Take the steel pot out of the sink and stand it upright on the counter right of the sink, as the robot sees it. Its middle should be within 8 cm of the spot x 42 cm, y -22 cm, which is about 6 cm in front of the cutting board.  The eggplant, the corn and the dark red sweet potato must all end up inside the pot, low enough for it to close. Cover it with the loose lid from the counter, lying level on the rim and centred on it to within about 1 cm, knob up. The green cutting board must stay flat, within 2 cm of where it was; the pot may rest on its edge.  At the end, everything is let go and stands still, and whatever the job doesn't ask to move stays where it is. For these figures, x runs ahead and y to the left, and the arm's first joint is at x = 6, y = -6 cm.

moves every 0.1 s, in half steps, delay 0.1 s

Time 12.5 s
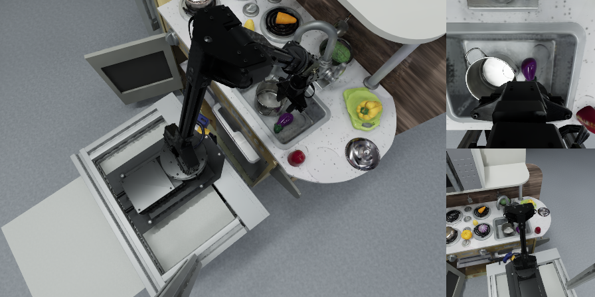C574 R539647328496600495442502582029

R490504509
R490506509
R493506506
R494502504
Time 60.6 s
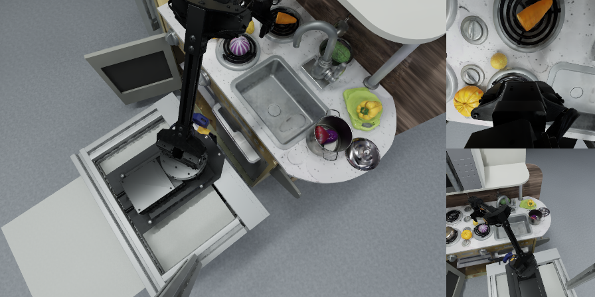C574 R518636381498600495426502567048

R488508534499484502500
R488508532497484501500
R489510530497486501500
R492508518500490500500
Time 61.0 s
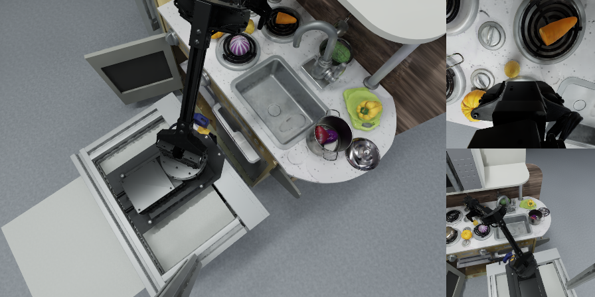C574 R516637387498600495420502560048

R493508512500494500500
R494506513
R494508515498494499500
R494508515497494501500
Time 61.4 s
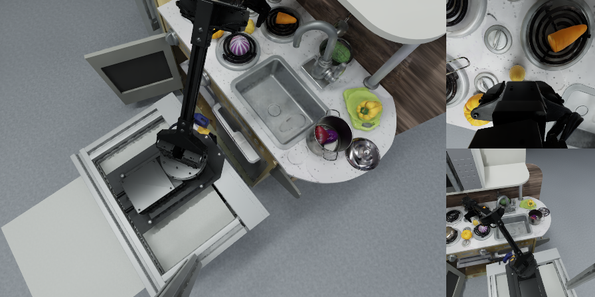C574 R516639389499600495419502558048

R494508515499494502500
R493508512
R493504506
R492500503
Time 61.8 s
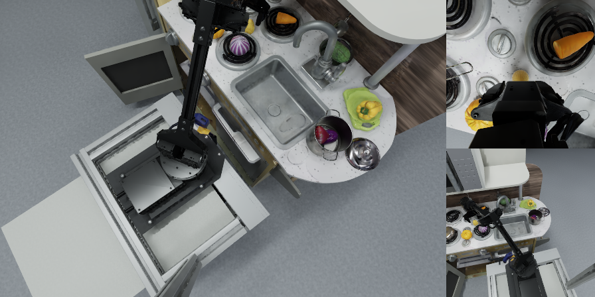C574 R516640391499600495417502556048

R496500500
R496500500
R496500500
R496498500
R496500500
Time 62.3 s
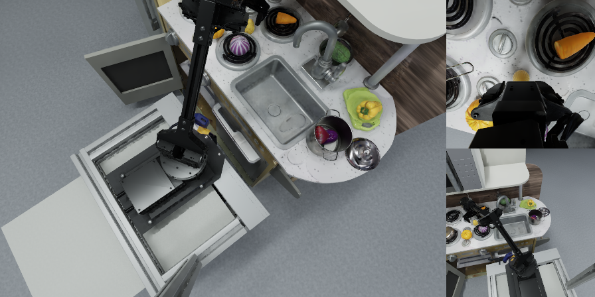C574 R516640391499600495417502556048

R496500500
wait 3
R500516500
R501528498
R501532498
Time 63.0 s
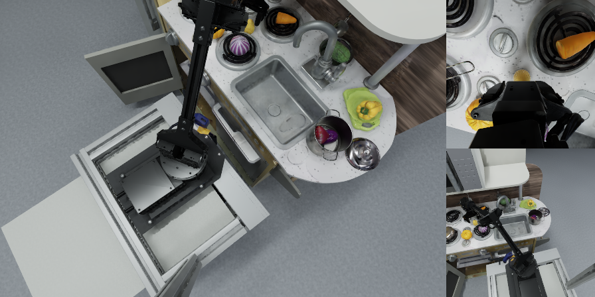C574 R515642391499600494417502556048

R502518501
R500518500
R500518500
R501520498
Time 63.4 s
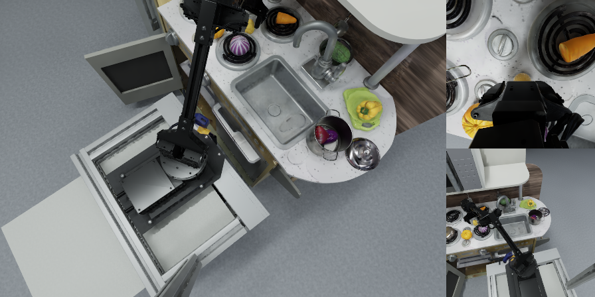C574 R516644392499600495417502556048

R498520499
R498520499
R500518500
R501514498
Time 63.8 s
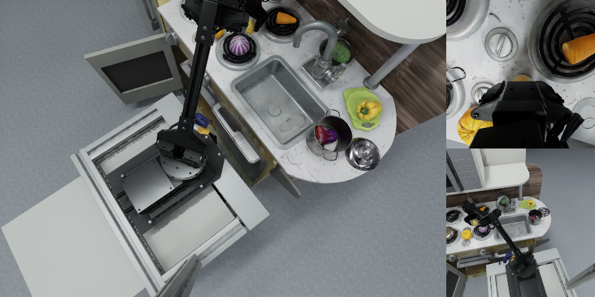C574 R516648392499600495417502556048

R500506500500498500460
R498504499500498500460
R500502500501500498466
R500502500501502498471
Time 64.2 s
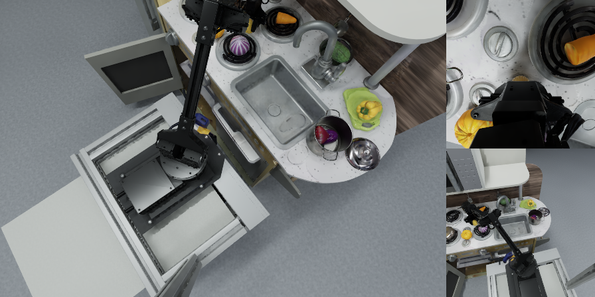C574 R515648392499600494416502555029

R498502499500502500472
R500502500500500500472
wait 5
R503482497
R508464497
R513454490500496500490
R522444485503492499490
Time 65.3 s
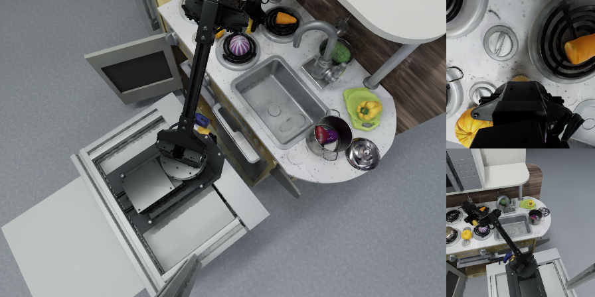C574 R515647391499600494415502553029

R518458488
R511476494
R509490493
R509490493
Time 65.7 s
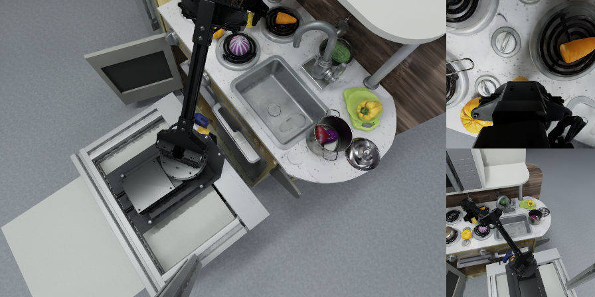C574 R515642391499600496413502550029

R509488495
R511488496
R511490496
R507492499
